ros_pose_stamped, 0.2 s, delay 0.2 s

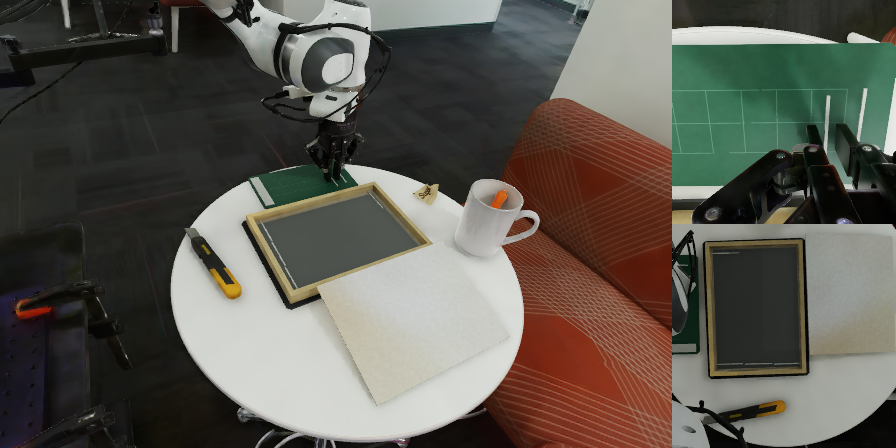R 681 270 16, 0 0 -100, 100 3 0, 18. Camera 326 -390 551, 37 64 -67, 90 -43 9
pose: {position: {x: 0.6810, y: 0.2697, z: 0.0159}, orientation: {x: -0.698, y: -0.716, z: 0.002, w: 0.001}}
gripper: {position: 0.0182}

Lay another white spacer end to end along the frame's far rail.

pose: {position: {x: 0.6812, y: 0.2698, z: 0.0159}, orientation: {x: -0.698, y: -0.716, z: 0.002, w: 0.001}}
gripper: {position: 0.0000}
